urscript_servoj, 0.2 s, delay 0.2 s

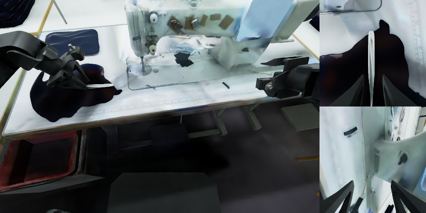R joints -14 58 16 -117 9 48 29, 535 -304 83, 76 20 -62, 61 11 79, 59. L joints 40 -51 -38 78 67 -70 -68, 530 283 37, 5 -49 -87, -99 -13 1, 30. Torso joints 120. Base. Camera 220 27 420, 50 0 -87, 0 -100 0
servoj([-0.2427, 1.0124, 0.2835, -2.0347, 0.1496, 0.8335, 0.5004]) # right
rq_move(104) # right
servoj([0.6969, -0.8823, -0.6635, 1.3611, 1.1679, -1.2171, -1.1874]) # left
rq_move(180) # left
set_torso([0.120])
set_base([0.000, 0.000, 0.0000])

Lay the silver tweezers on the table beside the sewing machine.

servoj([0.6923, -0.8652, -0.6529, 1.3485, 1.1258, -1.2254, -1.1691]) # left
set_base([0.000, 0.000, 0.0002])
